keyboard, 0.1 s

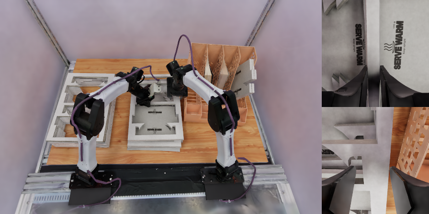R 93 846 544, -4 95 31, 100 4 2, 51. L -50 857 507, 64 77 -1, 2 -4 -100, 13. Camera 936, 1 87 49, 100 -2 0

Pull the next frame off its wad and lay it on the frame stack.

L> x13
